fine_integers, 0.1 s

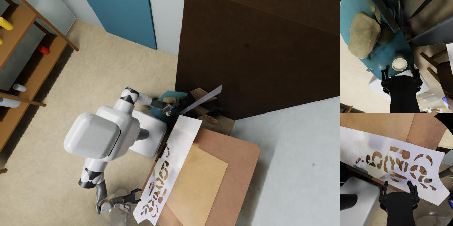R 248 -434 351, 74 30 -60, 36 -93 -2, 72. L 185 342 102, 4 6 -100, 81 -58 0, 71. Camera 295 114 1492, -7 16 -99, 92 38 0
24791,-43407,35111,-26112,-4735,-12997,7233,18546,34246,10180,-27654,-14217,-1015,7130

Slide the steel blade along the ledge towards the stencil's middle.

24791,-43407,35111,-26112,-4735,-12997,7240,17291,34619,13758,-27501,-14141,-1503,7240
